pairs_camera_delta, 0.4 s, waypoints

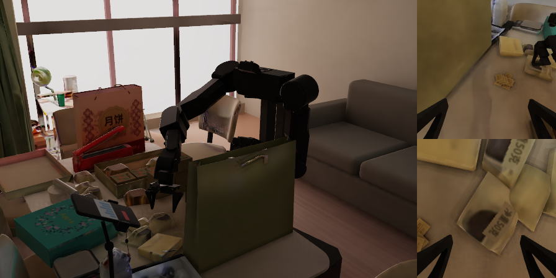R -171 260 1576, -9 99 4, -95 -10 28, 85. L 88 136 1612, -40 68 -62, -90 -15 42, 99. Base. Camera 848, 0 -94 -34

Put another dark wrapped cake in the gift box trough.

R: position x=-4 y=+40 z=+12 rotation rx=+0.4 ry=+0.5 rz=+0.0 grip=+1 | L: position x=+0 y=+0 z=+0 grip=-1 | base forward=+0 left=+0 turn_left=+0.0
